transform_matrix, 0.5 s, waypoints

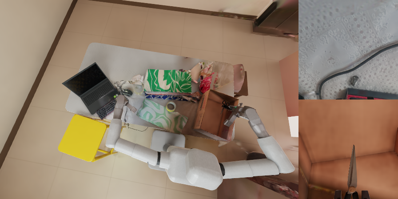R 482 -345 209, 35 1 -94, 31 94 13, 27. L 397 582 63, 7 13 -99, -88 47 0, 33. Camera 149 284 1251, 27 5 -96, 16 -99 0
right matrix: -0.884 0.309 0.352 0.482 0.333 0.943 0.009 -0.345 -0.329 0.125 -0.936 0.209; gripper: 0.027
left matrix: -0.468 -0.881 0.073 0.397 -0.871 0.473 0.135 0.582 -0.153 -0.001 -0.988 0.063; gripper: 0.033

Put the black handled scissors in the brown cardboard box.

right matrix: -0.948 0.289 0.136 0.450 0.287 0.957 -0.032 -0.354 -0.140 0.009 -0.990 0.039; gripper: 0.000
left matrix: -0.463 -0.884 0.070 0.397 -0.875 0.468 0.122 0.582 -0.140 -0.004 -0.990 0.063
